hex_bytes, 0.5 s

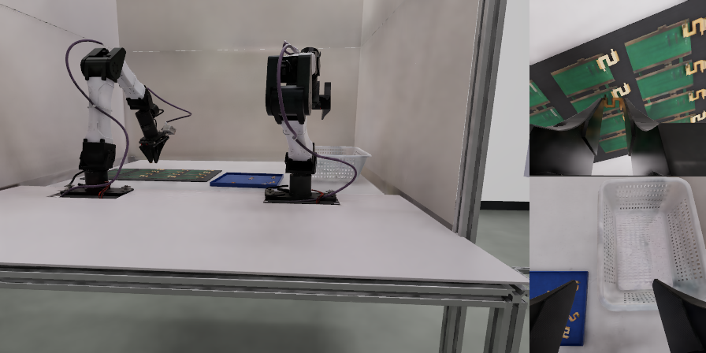R 149 -11 1114, 14 43 89, 99 0 -15, 94. L -457 169 1296, 19 92 33, 90 -3 -43, 27. Camera 226, 0 18 98, 100 0 0

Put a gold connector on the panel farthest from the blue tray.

80080080080080080001A7E652289B8FF8065E6C96
